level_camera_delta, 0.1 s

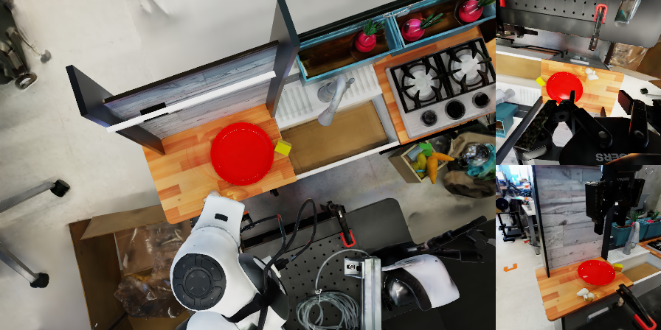R -51 830 -93, 2 100 8, -87 6 -49, 72. Camera 1248, 0 100 5, 100 0 0

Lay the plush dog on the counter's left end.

R476591527489487496499
